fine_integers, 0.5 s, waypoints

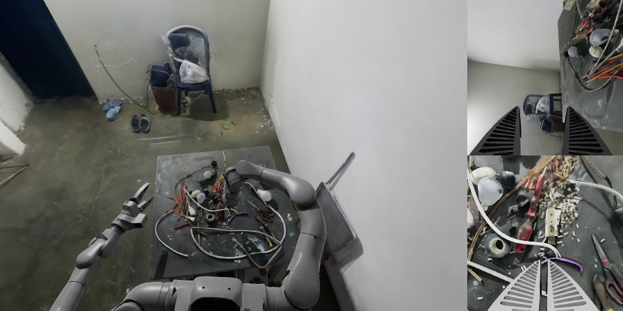R 495 -17 106, 7 4 -100, 40 -92 -1, 9. L 508 411 222, 94 -27 -22, -25 -6 -97, 79. Camera -83 -39 1281, 63 1 -78, 4 -100 1
49500,-1704,10606,-30512,-6308,-1238,910,50821,41077,22158,-13212,15442,-13551,7867

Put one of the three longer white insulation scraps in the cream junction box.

44527,2842,7131,-27750,-14257,-401,916,50801,41081,22140,-13216,15444,-13558,8022
